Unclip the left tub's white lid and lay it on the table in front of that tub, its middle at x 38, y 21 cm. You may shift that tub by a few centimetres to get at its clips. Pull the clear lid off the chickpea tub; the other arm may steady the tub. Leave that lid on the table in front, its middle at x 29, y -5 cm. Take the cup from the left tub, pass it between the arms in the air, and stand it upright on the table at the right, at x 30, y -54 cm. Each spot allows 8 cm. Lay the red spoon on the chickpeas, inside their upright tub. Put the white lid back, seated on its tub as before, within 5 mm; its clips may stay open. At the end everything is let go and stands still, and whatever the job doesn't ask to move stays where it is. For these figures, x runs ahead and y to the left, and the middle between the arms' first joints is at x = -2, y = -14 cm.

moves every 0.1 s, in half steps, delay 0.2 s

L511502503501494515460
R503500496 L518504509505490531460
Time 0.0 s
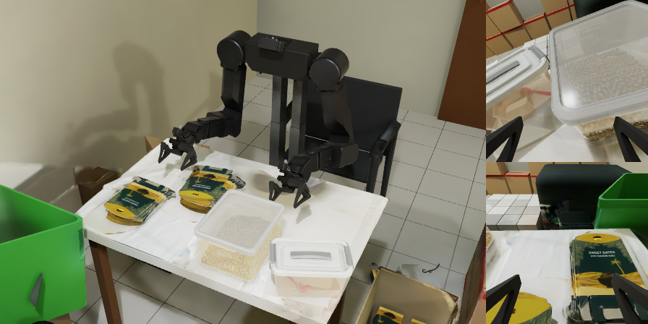C534 R432773644456536418412499547099e477785751 L534778592457540419422528556099e609782684

R503500496 L530514509508484537464
L524514512508484537485
L518518509510486536500
L520520499510486536500
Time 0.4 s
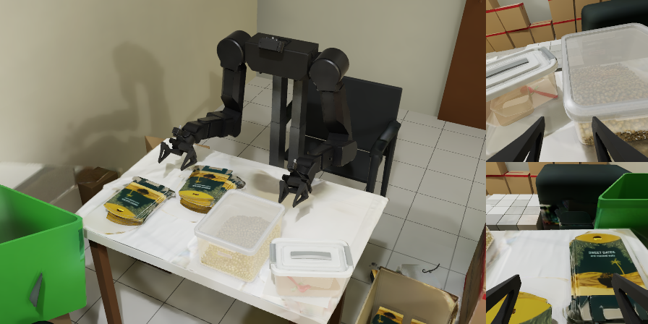C534 R432773644456536418412499547099e477785751 L539776592455530416413508549049e608783689

L516520492510486536500
L513520491510486536500
L508522489510486536500
L509520486510486536500
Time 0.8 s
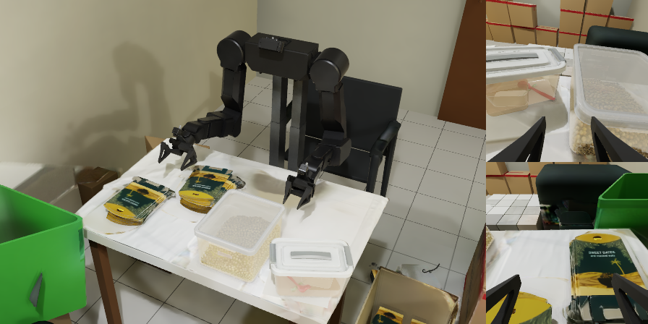C534 R432773644456536418412499547099e477785751 L542777590456521413410482541049e603784696

L506518481510486536500
L505514475508484537500
L507514467508484537500
L506514465508484537500e472504485
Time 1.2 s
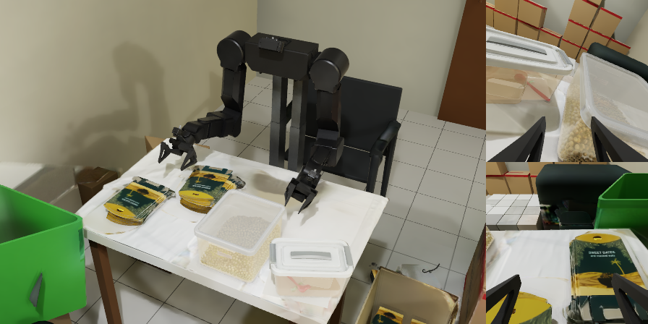C534 R432773644456536418412499547099e477785751 L543779587460514410415457531049e597785699

L503512467506484537500e477504483
L499510469505488536500
L498510470508488537500
L500510470506486537500
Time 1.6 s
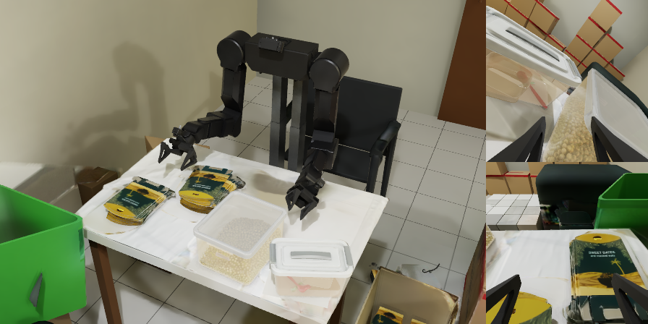C534 R432773644456536418412499547099e477785751 L546780582467507406427435521049e592786697

L500508470506486537500e473502483
L500510475506486537500e483502480
L498508474504488534500
L494508471505490536500
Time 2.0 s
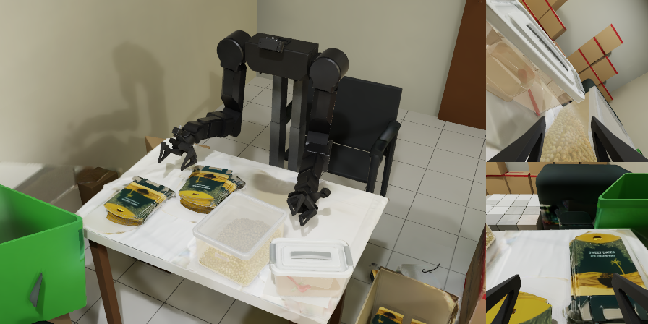C534 R432773644456536418412499547099e477785751 L548782576477503403446417510049e585787695

L500506470507486539500
L499508473506486537500e480500479
L499508476504486538500e490500476
L494508476504492534500
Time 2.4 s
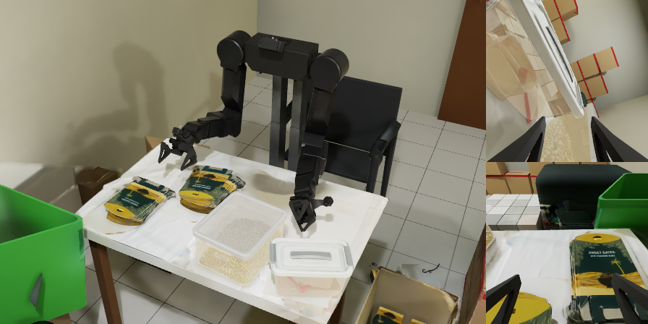C534 R432773644456536418412499547099e477785751 L550783571487501401471404503049e580787691

L499504471505490536500
L504500469503486537500
L494504467502490526500e497496463
L490510464503496510500e519496454
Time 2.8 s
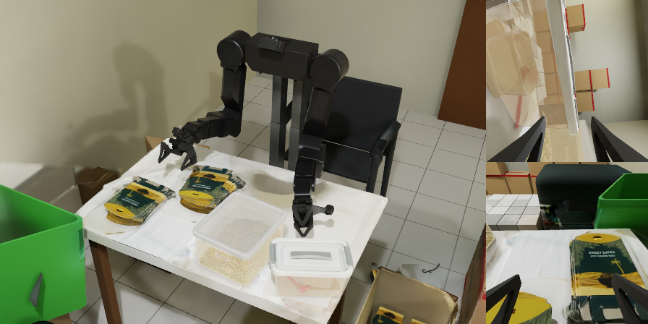C534 R432773644456536418412499547099e477785751 L551783565494501400494400499049e578787687

L489504463
L499498464
L495496473
L498500479e521496471
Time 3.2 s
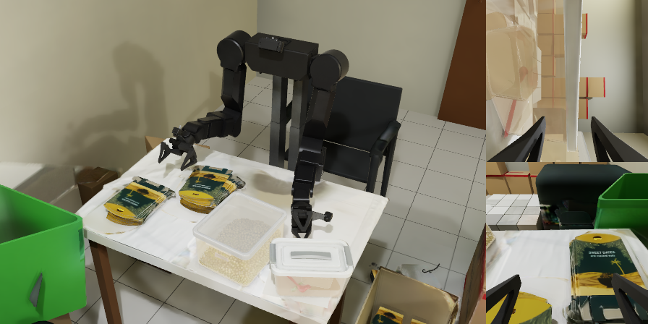C534 R432773644456536418412499547099e477785751 L550785559496502400499400498049e579786681

L500498479e528496472
L496496480
L492494481
L488496481
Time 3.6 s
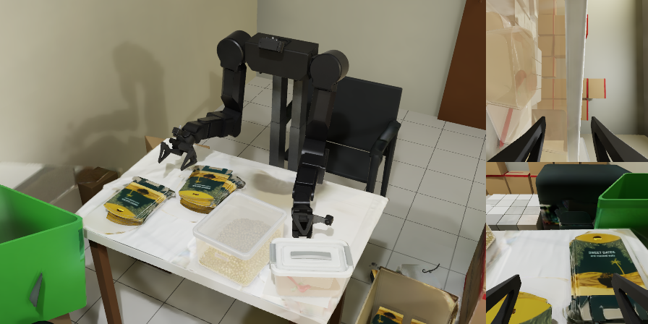C534 R432773644456536418412499547099e477785751 L551785556497503400498400497049e580785676

L493496488
L496496493e515496485
L498496496e515498490
L496496497
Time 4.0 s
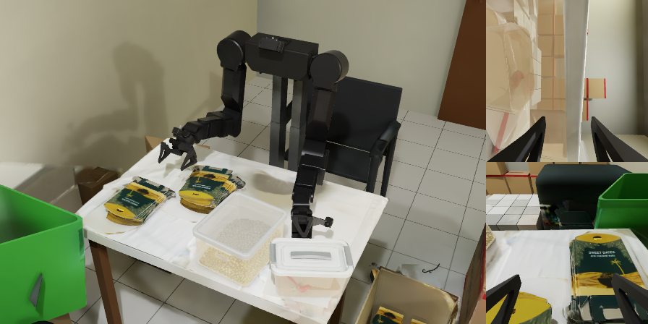C534 R432773644456536418412499547099e477785751 L550785554497503400500400497049e581785674

hold
hold
hold
hold
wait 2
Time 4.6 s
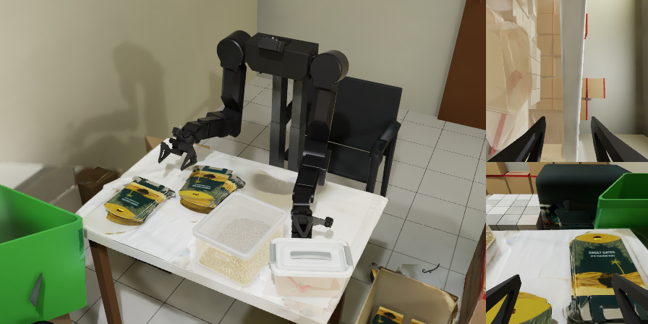C534 R432773644456536418412499547099e477785751 L549785554496502400499400498049e582784673

hold
L502500499501500502492
L500500500501500502492
L500498500500500500485
L502498499500500500485
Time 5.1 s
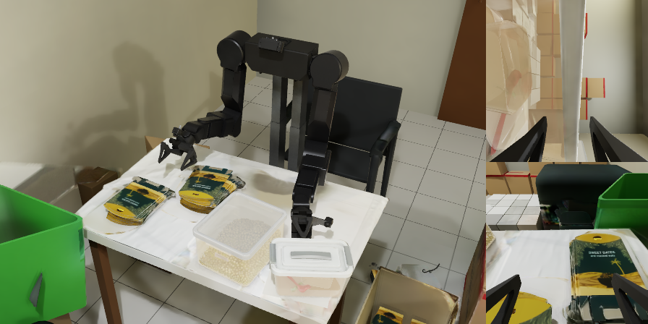C534 R432773644456536418412499547099e477785751 L549785554496502400499400498041e582784673

L500498500498500501485
L502498499500500500485
L500502500500500500485
L502500499500500500489
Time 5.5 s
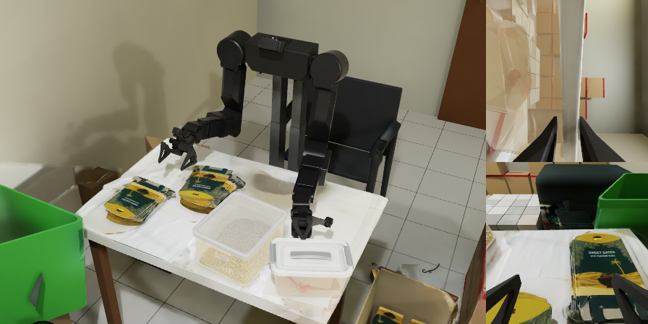C534 R432773644456536418412499547099e477785751 L549784554496502400500400498018e582784673

L500504500502500499490
L500502500500500500494
L502502499500500500494
L500502500500500500494
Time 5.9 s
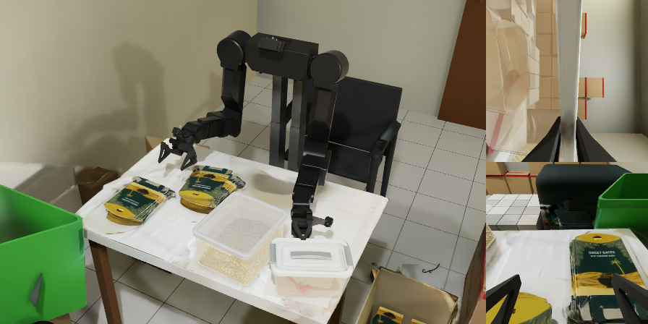C534 R432773644456536418412499547099e477785751 L549784554496501400500400499015e582784673

hold
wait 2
L514502506500514500490
L528502510500526500490
L548502518501530497490
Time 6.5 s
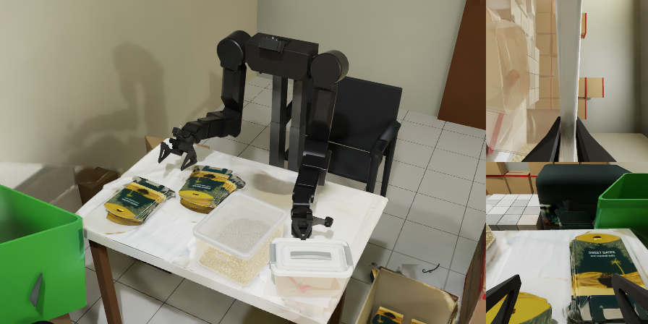C534 R432773644456536418412499547099e477785751 L548784553491501400501400499015e585784673

L550504521501530497490
L548502518499528498490
L545504517499528498490
L541502514502528499490
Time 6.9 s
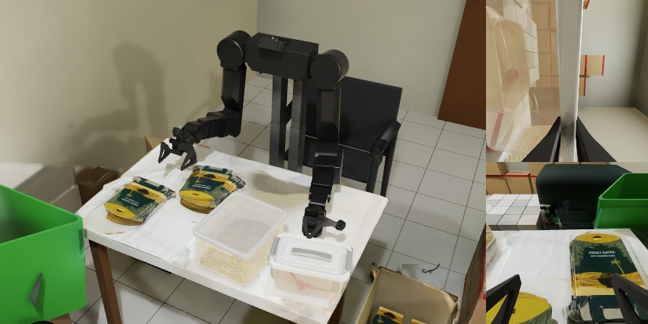C534 R432773644456536418412499547099e477785751 L556784556468501405500400499015e598783674

L537502510501524497490
L529504507499518498490
L519506506500510500490
L517506507502508499490
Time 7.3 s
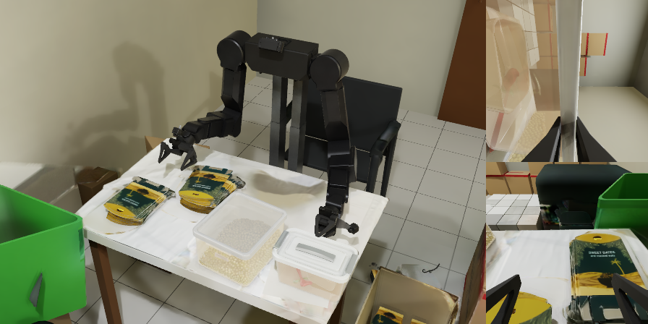C534 R432773644456536418412499547099e477785751 L562784557451501413499400499015e609780673

L517502507500510500490
L522502507500512500490
L520506508502512499490
L519504506502512499490
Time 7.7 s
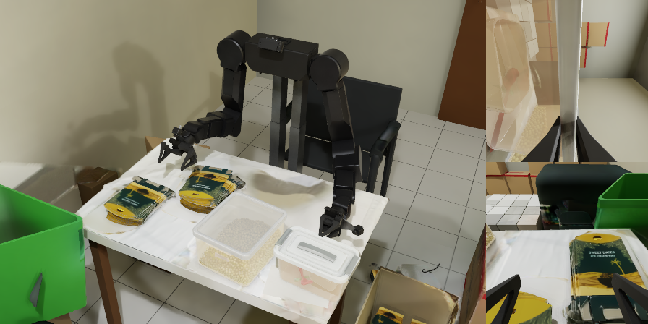C534 R432773644456536418412499547099e477785751 L564784558444501417499400499015e613778672

L514504506500508500490
L509504504
L505506504
L503504505
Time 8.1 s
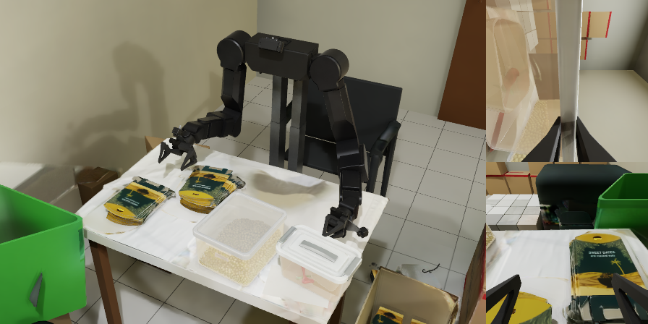C534 R432773644456536418412499547099e477785751 L566784558439501421499400499015e616777671

L503504505
L503502505
L502502504
hold
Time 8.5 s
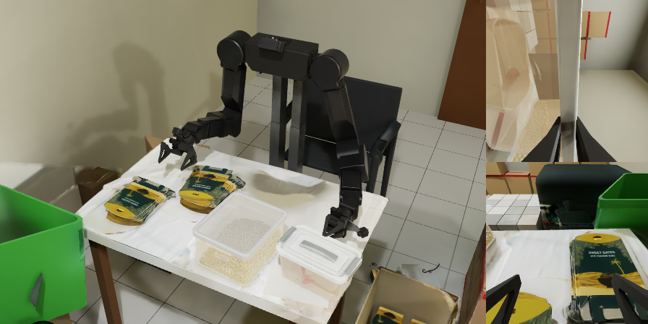C534 R432773644456536418412499547099e477785751 L567784558439501420499400499015e616777671

hold
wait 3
L498502501500500500540
L498502501500500500540
L498500501500502500532
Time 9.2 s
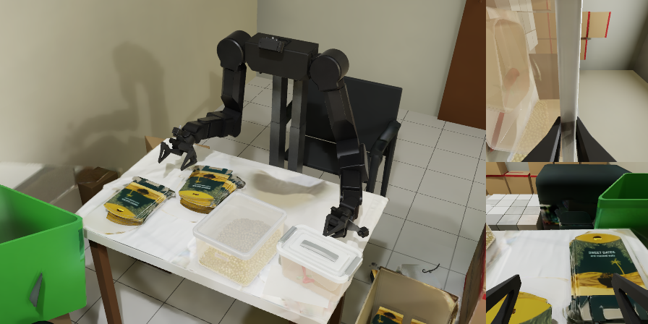C534 R432773644456536418412499547099e477785751 L567784559439502420499400499022e617777671

L498494496498500501511
L497494495
L498494496
L498496496
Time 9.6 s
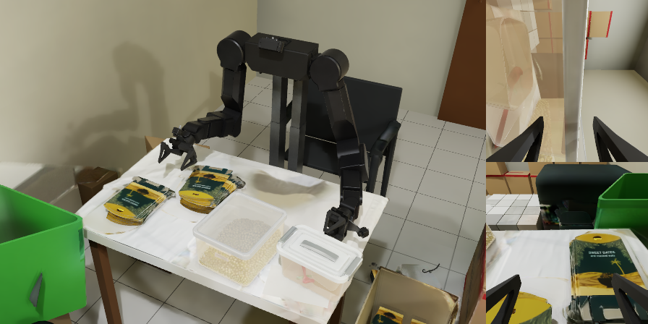C534 R432773644456536418412499547099e477785751 L567785559439502420498400498053e618776672

L527492504
L557488509500502500500
L573488509
L576494489501502493500
L563494469502504495500
L564500455504502495500
